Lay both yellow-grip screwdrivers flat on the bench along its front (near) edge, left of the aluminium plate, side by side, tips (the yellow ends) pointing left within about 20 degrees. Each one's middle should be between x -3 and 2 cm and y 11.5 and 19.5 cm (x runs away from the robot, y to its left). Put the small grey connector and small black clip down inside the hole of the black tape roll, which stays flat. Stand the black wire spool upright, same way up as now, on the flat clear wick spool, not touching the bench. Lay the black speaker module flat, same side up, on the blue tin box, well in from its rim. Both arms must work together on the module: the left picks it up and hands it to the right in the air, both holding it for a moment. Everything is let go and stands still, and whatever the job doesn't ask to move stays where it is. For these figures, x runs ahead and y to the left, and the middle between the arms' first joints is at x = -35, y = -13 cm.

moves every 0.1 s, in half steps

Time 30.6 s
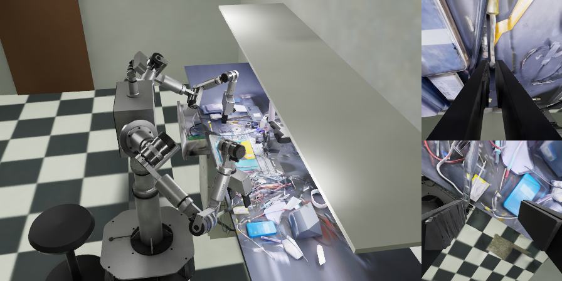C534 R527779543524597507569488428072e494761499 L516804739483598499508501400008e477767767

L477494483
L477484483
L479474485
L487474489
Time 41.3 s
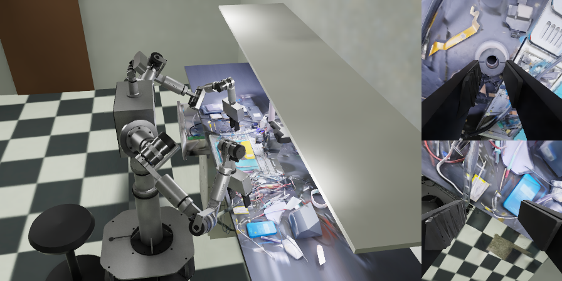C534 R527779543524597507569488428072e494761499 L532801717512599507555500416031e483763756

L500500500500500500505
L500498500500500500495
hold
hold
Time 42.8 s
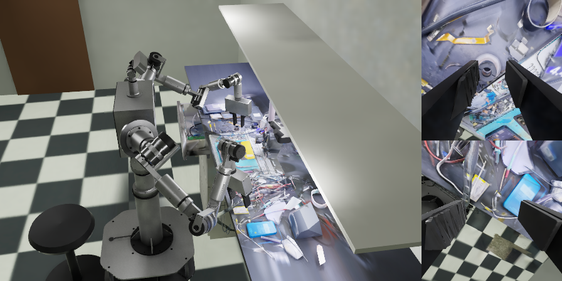C534 R527779543524597507569488428072e494761499 L538796719506600507589498455037e486758751

L534500504492426504500
L534500504492426502500
L534500506492424502500
L530504506492432502500
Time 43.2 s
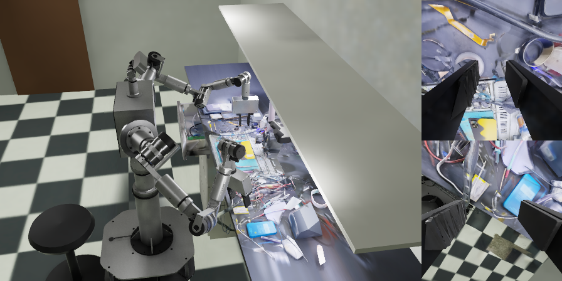C534 R527779543524597507569488428072e494761499 L546797721501600503599498513037e489755747

L526506503494442502500
L516516501496464502500
L508522502498484500500
L502518502500494500500
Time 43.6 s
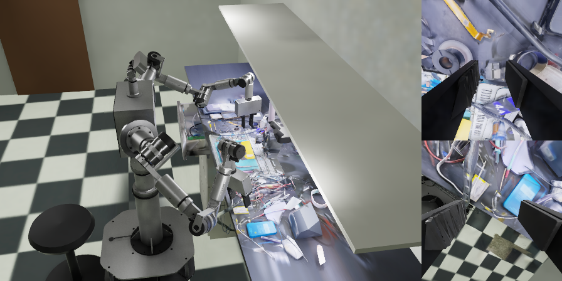C534 R527779543524597507569488428072e494761499 L549800721500600501593499536037e490754745

L498514500
L498506500
hold
hold
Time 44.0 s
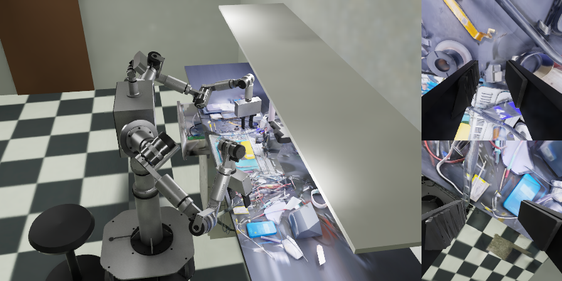C534 R527779543524597507569488428072e494761499 L549802722500600501593500536037e489755745

hold
L502502500
L502504500498498500500
L502504500
L502504498
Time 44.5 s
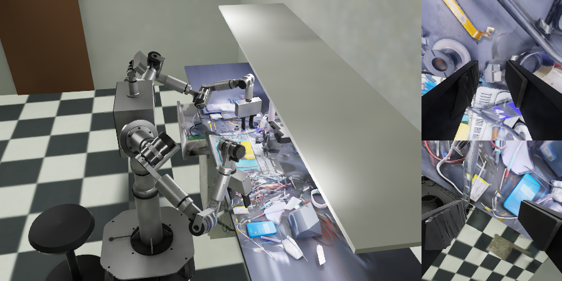C534 R527779543524597507569488428072e494761499 L549802721500600500593500537037e489755745

L502504498
L502504500
L502504500
L500506500
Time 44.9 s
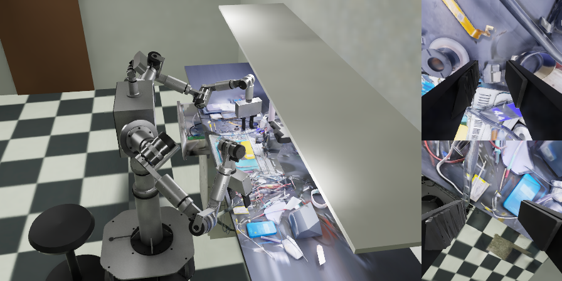C534 R527779543524597507569488428072e494761499 L550803721500600500593500537037e489755745

L500506500
L500506500
hold
L500504500
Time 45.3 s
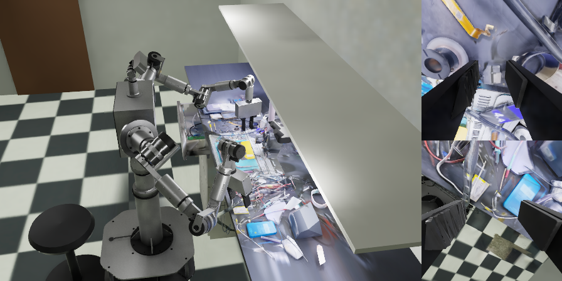C534 R527779543524597507569488428072e494761499 L550804721500600500593500537037e489756745

L500506500
L500504500
L500504500
L502506500
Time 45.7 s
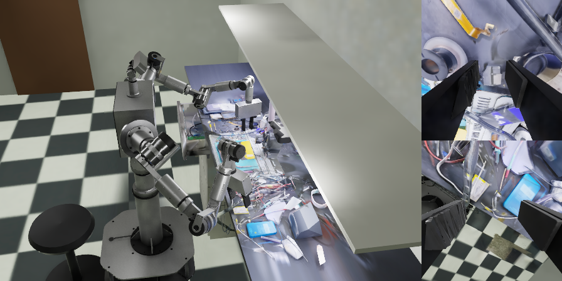C534 R527779543524597507569488428072e494761499 L550805721500600500593500537037e489756745

L502504500
L500504500
L500500500
L500500500
L500500500
hold
L500500500500500500484
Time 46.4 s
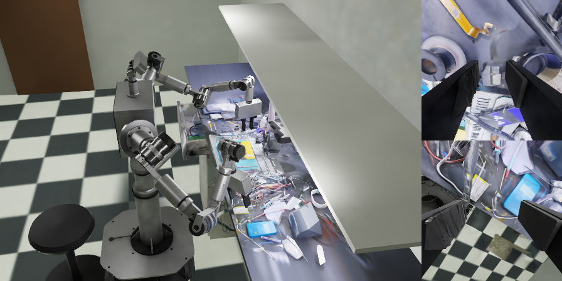C534 R527779543524597507569488428072e494761499 L550805721500600500593500538037e489756745

L500502498500500500484
L500502500500500500494
L500500500500500500494
L500500500500500500494
L500500502500500500504
L502500502
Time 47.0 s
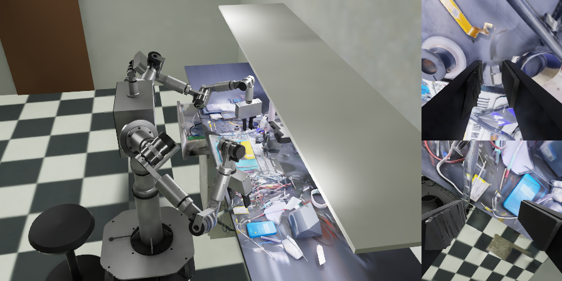C534 R527779543524597507569488428072e494761499 L550805721501600500593500537027e489756745

L506494502
L508488504
L506476502
L504468500
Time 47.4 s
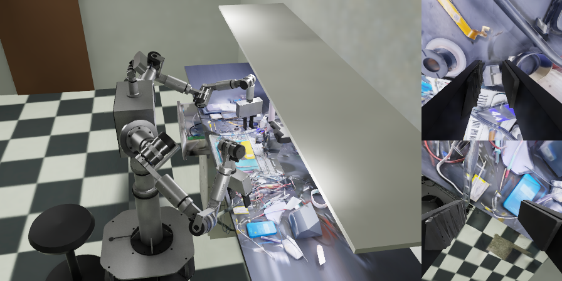C534 R527779543524597507569488428072e494761499 L551802722500600500593500537027e490754745

L502472500
L500480500
L502490500
L502496500
